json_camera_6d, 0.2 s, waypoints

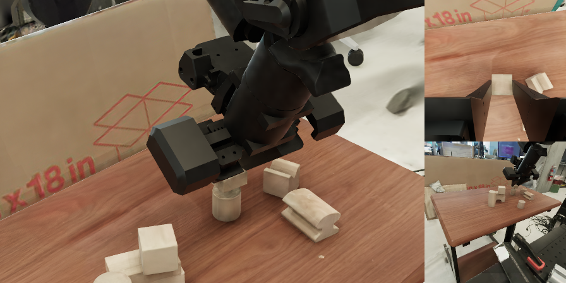R 16 27 692, -27 52 81, 83 -31 47, 26. Camera 457, 0 -84 -54
{"arm": {"position": [0.016, 0.027, 0.692], "rotation": [-0.494, -0.796, 0.350, 0.828, -0.306, 0.470], "gripper": 0.026}}

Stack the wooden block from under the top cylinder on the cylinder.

{"arm": {"position": [0.015, 0.032, 0.694], "rotation": [-0.495, -0.797, 0.347, 0.827, -0.308, 0.471], "gripper": 0.022}}
